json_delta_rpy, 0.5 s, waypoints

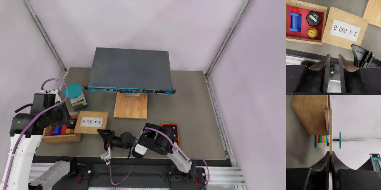R 191 181 108, 16 99 0, 3 0 100, 4. L 185 295 271, 58 2 -81, 27 -95 17, 19. Camera -140 -46 964, 57 -1 -82, 2 -100 3

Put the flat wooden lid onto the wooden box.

{"right": {"position": {"x": 1.2, "y": 1.0, "z": -21.6}, "rotation": {"roll": 0.0, "pitch": -0.2, "yaw": -0.4}, "grip": 0.00}, "left": {"position": {"x": -0.1, "y": 0.0, "z": 0.0}, "rotation": {"roll": 0.0, "pitch": 0.1, "yaw": 0.0}}}
